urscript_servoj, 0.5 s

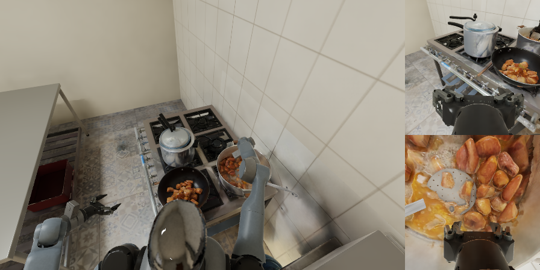R joints -136 -81 38 41 47 15 -46, 724 -349 77, 24 -26 -94, 87 48 9, 72. L joints 130 -52 -110 -123 -51 34 52, 297 440 235, 74 -33 -59, -40 -92 0, 103. Camera -97 -58 1174, 70 4 -71, 8 -100 2
servoj([-2.3679, -1.4094, 0.6646, 0.7234, 0.8257, 0.2571, -0.8094]) # right
rq_move(77) # right
servoj([2.2764, -0.8991, -1.9149, -2.1505, -0.8959, 0.5998, 0.9032]) # left
rq_move(0) # left

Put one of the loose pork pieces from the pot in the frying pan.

servoj([-2.3873, -1.3960, 0.6976, 0.7111, 0.7868, 0.2500, -0.8002]) # right
rq_move(117) # right
